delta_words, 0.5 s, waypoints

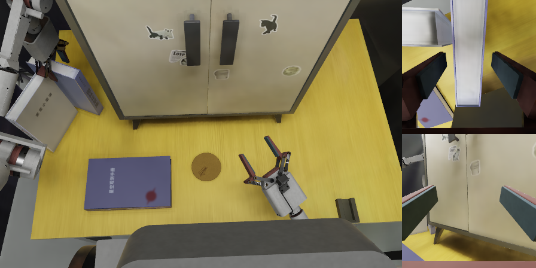R 135 808 298, -54 -36 76, 81 3 59, 77. L -415 838 546, -7 100 4, 35 -1 94, 60. Camera 1076, 0 93 38, 100 0 0

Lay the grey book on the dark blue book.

R left 1 up 1 cw 1 open 1 L left 1 down 15 near 2 cw 1 close 60
